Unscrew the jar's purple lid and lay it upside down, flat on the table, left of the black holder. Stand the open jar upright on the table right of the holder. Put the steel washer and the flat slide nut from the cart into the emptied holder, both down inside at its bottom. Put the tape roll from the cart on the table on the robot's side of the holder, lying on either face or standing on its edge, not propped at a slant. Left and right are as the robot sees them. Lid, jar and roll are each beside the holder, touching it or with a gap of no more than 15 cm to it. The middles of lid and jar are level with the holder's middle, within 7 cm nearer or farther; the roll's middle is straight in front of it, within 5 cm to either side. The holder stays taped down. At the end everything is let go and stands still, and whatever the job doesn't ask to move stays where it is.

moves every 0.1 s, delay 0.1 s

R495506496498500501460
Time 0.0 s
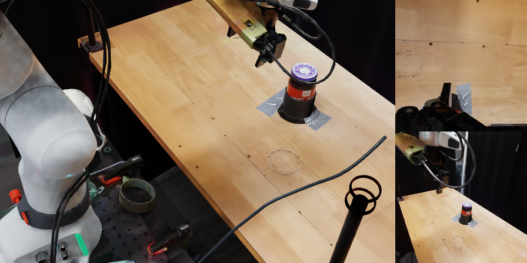C545 R526667472484596524440472574087e434569400

R490512493496500501460
R475528482489501503460
R463542473484501505461
R450555464478502506471
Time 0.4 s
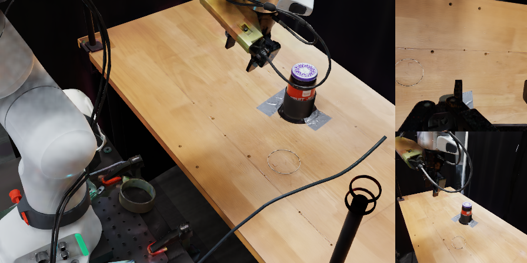C545 R522672469482596519440474575062e434569400

R443562457475503507479
R439566453473504507488
R439567451473504507500
R441566452473504506500
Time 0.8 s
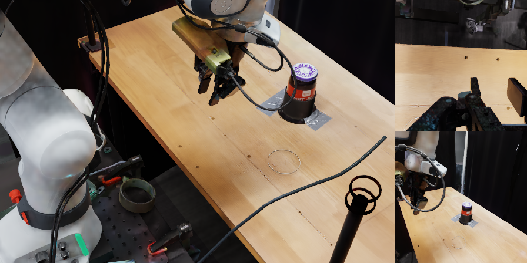C545 R505691459473596496442487581036e434569402

R445565454474503506500
R455557461477503504500
R463550467480503504500
R476536477486502502500
